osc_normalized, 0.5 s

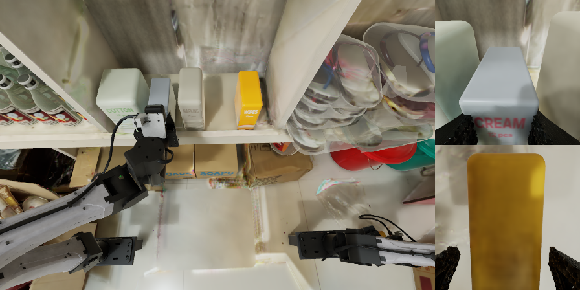R -15 -662 96, 10 -28 -95, -95 -30 -1, 93. L 351 149 576, 99 2 -15, 2 -100 -2, 44. Camera 51 6 1038, 40 -2 -92, -3 -100 1

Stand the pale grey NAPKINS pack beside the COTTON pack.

[0.000, -0.002, 0.000, 0.000, 0.000, 0.000, -1.00, 0.001, 0.003, 0.002, -0.001, -0.001, 0.004, 1.00]
